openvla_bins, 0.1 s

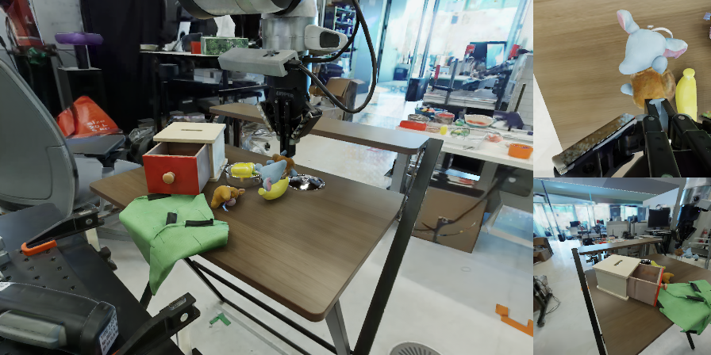R 39 -52 568, 2 90 43, -70 -29 65, 9. Camera 323, 3 -91 -40

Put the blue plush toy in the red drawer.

122 127 130 127 141 133 0
